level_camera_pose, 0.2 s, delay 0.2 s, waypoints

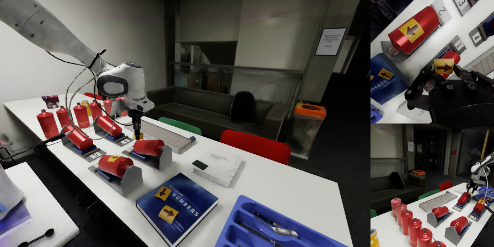R -232 383 691, -8 99 13, -28 -14 95, 57. Camera 570, 1 41 91, 100 -2 0
R442596423492599513472486595057

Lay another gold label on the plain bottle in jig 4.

R414594452488598517448479583016
